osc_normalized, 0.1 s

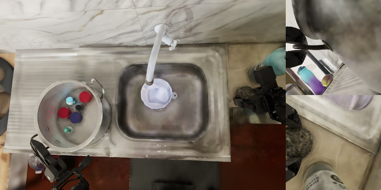R 425 -283 146, 32 15 -94, 43 -91 0, 65. L 212 537 284, 70 72 4, -51 54 -67, 9. Camera 297 6 1008, 14 15 -98, 2 -99 -14

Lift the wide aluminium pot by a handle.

[0.000, 0.000, 0.000, 0.000, 0.000, 0.000, -0.90, 0.000, 0.000, 0.000, 0.000, 0.000, 0.000, 1.00]
